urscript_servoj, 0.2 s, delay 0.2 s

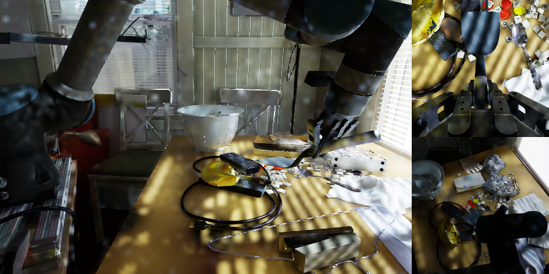R joints -220 -53 76 -99 -75 -132, 628 -270 141, -1 36 -93, 100 0 -2, 17. Camera 165 -668 322, 40 88 -27, 91 -41 0
servoj([-3.8435, -0.9167, 1.3279, -1.7234, -1.3028, -2.3035])
rq_move(203)

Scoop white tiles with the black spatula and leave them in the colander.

servoj([-3.7923, -0.9976, 1.4000, -1.9170, -1.5066, -2.0860])
rq_move(254)
